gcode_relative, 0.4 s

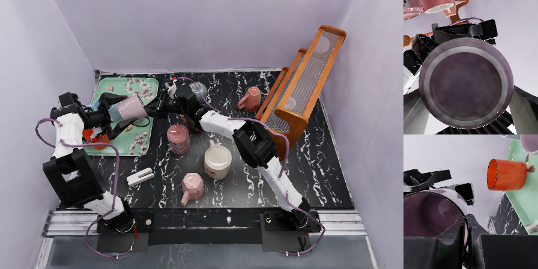R 382 250 184, 24 96 -10, 10 -13 -99, 5. L 349 292 231, 52 -70 -48, 85 45 27, 88. Camera -179 20 953, 50 1 -86, 0 -100 -1

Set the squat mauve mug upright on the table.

T1 G91 G1 X2.0 Y-3.0 Z1.5 A-1.6 B-0.2 C-0.5 S0.0
T2 G91 G1 X-9.4 Y2.3 Z17.6 A0.1 B-0.2 C0.0 S88.8
